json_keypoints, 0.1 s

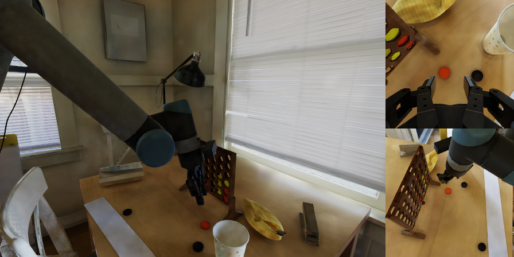R 591 -168 124, 14 -23 -96, -84 -54 0, 44. Camera 197 -523 466, 69 69 -23, 71 -70 1
{"arm": {"points": [574.1, -141.1, 240.0, 618.3, -151.1, 124.4, 564.5, -185.8, 124.5]}}

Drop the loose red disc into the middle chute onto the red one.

{"arm": {"points": [607.4, -171.0, 208.4, 638.7, -162.9, 88.4, 579.4, -188.1, 88.5]}}
